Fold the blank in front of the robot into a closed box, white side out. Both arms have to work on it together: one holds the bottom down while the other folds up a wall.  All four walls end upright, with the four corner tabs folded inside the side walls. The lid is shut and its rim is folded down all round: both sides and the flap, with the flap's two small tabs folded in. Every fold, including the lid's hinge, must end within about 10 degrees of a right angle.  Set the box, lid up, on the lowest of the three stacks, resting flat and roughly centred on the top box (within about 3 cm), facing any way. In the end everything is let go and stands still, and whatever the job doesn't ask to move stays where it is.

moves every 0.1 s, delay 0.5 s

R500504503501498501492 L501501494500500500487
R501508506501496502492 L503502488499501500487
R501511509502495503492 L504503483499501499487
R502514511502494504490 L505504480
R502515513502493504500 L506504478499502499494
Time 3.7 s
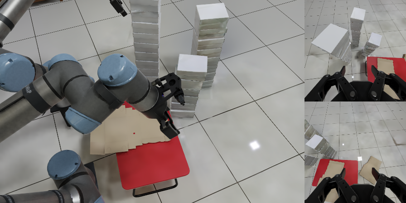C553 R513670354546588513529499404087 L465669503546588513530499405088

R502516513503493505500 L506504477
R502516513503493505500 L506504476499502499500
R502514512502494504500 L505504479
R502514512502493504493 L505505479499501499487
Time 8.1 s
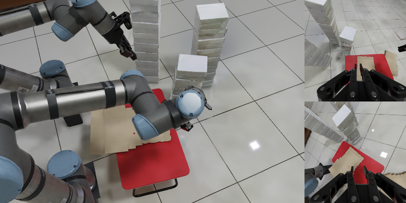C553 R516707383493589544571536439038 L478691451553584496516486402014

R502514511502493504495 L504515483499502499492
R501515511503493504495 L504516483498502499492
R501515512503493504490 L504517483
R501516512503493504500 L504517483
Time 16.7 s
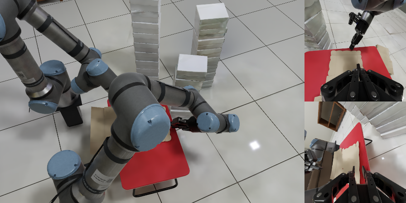C553 R518766413426558533564577508028 L488741408557579480502474403000

R495498502
R495498502
R497498501
R497498501
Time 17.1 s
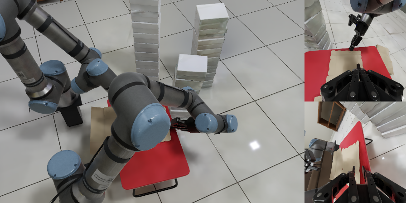C553 R517767413425558533563577508028 L488741408557579480502474403000

R497498501
R497499501
R496499501
R496499501
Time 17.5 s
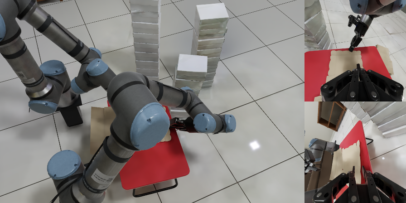C553 R515767413425558533563577508028 L488741408557579480502474403000

R496498501
R496498501
R496498501
R496498501
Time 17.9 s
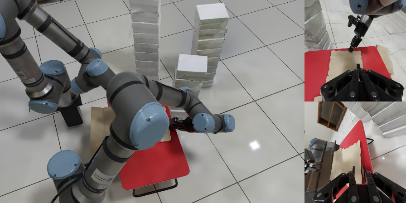C553 R514767413425558533563577508028 L488741408557579480502474403000

R497498501
R498498501
hold
hold
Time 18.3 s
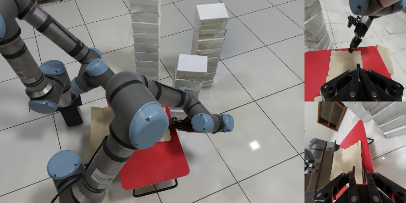C553 R513767414425558533563577508028 L488741408557579480502474403000

hold
hold
hold
hold
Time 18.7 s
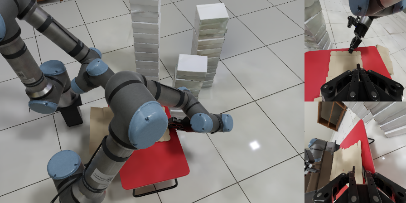C553 R513767414425558533563577508028 L488741408557579480502474403000

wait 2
R500501499500500500473
R500501499500500500473
R500501499500500500473
hold
R500501500500500500488
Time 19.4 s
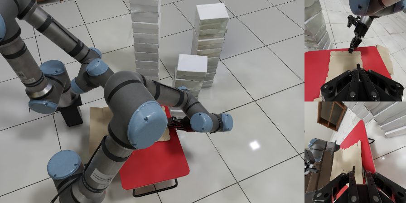C553 R512767414426558533563577508028 L488741408557579480502474403000

hold
hold
hold
hold
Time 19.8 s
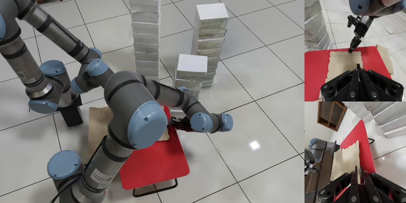C553 R512767414426558533563577508008 L488741408557579480502474403000

hold
hold
hold
hold
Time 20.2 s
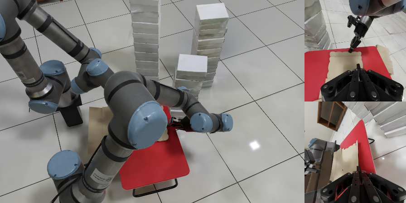C553 R512767414426558534564577508002 L488741408557579480502474403000

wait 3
R504499497
R509499494
R513499491
R517500489500501500498
R519500487
R517500489
R517500489
R518500488500501500498
R519500488
R517499489
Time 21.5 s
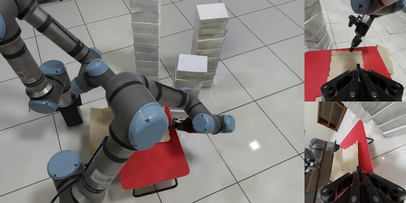C553 R515767412426558534563577508002 L488741408557579480502474403000

R517499489
R518499488500501499498
R519500487
R516500489
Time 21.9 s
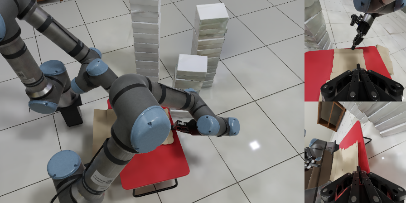C553 R519767409426558534563577507002 L488741408557579480502474403000

R517500489500501500498
R518500489
R519500488
R516500489500501500498
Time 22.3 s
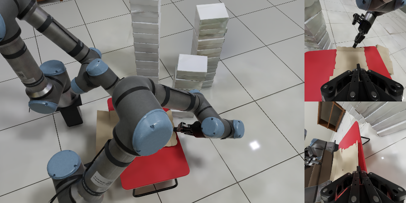C553 R523767407426558535564577507002 L488741408557579480502474403000

R517500489
R517499488
R519499487500502500498
R516499489
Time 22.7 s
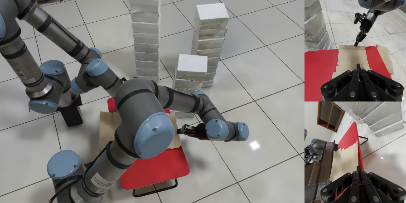C553 R527767404427558535564577506002 L488741408557579480502474403000

R517500489
R518500488
R519500487
R517500489
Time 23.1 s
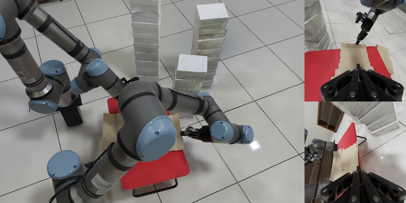C553 R531767401427558535564577506002 L488741408557579480502474403000

R517500489
R517500488500501500498
R519500488
R516500489
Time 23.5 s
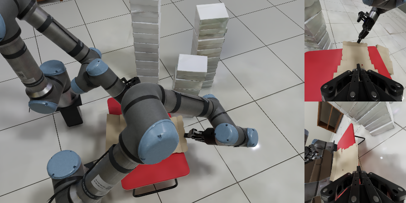C553 R535767399427558536564577505002 L488741408557579480502474403000

R517500489
R518499488
R519499487500501500498
R516499489
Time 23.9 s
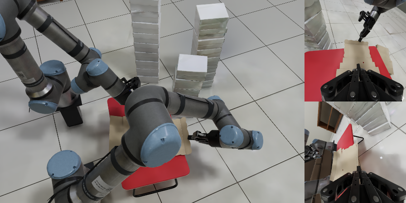C553 R540767396427558537564577505002 L488741408557579480502474403000

R516500489 L502503496
R517500489 L505507492
R518500488501501500498 L508510488
R517500489 L509510487
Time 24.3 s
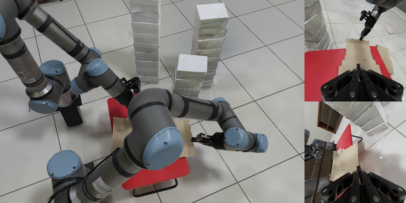C553 R544767393427558537564577504002 L488741408557579480502474403000

R517500488 L509511485
R517500488500501499498 L510511484
R518500488 L510512483
R516500489 L510511485
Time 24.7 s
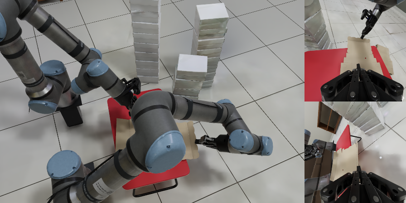C553 R547767391428558537564577504002 L488741408557580480502474403000

R517500489500501500498 L510512485
R517500488 L510512484
R518500488 L511513484
R517500489 L510511485
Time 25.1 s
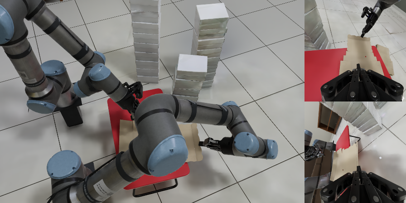C553 R552767388428558538564577504002 L490744404557580480502474403000

R517499488500501500499 L510512485
R517499488 L510512484
R518499488 L510512483
R517500489 L509511485
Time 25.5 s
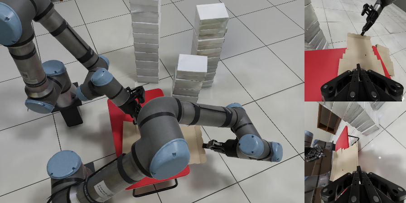C553 R555767385428558539564577503002 L492747401557580480502474403000

R517500488500501500499 L510512484
R517500488 L510512484
R517500488 L510512484
R516500489500501500499 L510512485
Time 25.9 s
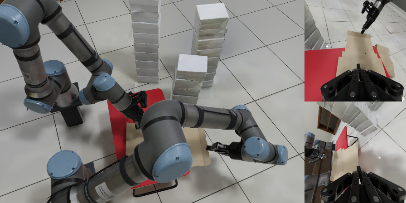C553 R560767382429558539564577502002 L495750397557580480502474403000

R516500489 L509511486
R515500490 L509510487
R514500491500501500499 L508509488
R512500492 L507508489
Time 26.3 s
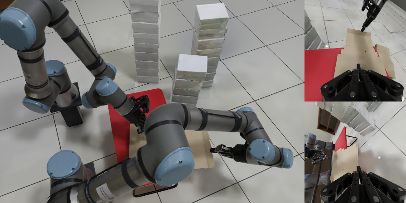C553 R564767380429558540564577502002 L497753393557580480502474403000

R511500492 L506507490
R510500493 L506507490
R508500494 L505506492
R507500495 L505505493
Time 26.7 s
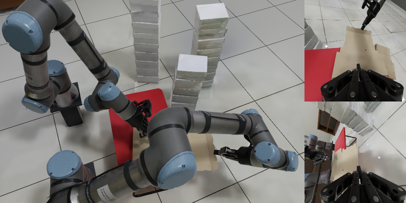C553 R567767377429558540564577501002 L499756390557580480502474403000

R505500496 L504505493
R504500497 L504504494
R504500498 L504504494
R503499498 L504503495
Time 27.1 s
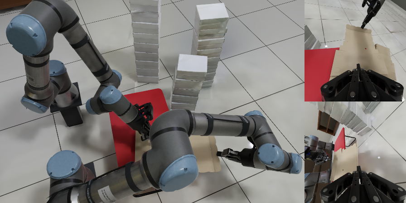C553 R570767375429558540564577501002 L501758387557580480502474403000

R503499498500501500499 L503503495
R503499498 L503503496
R503500498 L503503496
R502500499 L503503496
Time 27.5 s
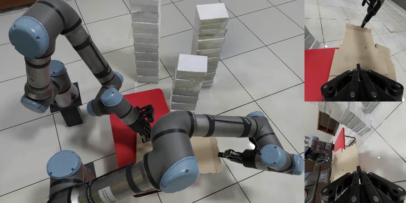C553 R571767374429558541564577501002 L502759386557580480502474403000

R502500499 L502502496
R502500499 L502502497
R502500499 L502502497
R502500499 L502502497
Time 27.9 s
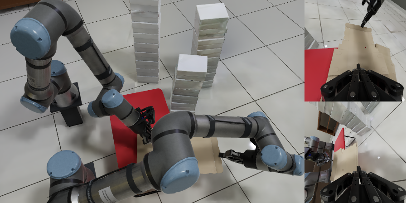C553 R572767374429558541564577501002 L502760385557580480502474403000

R502500499 L502502497
R502500499 L502502497
R502500499 L502502496
L503502496
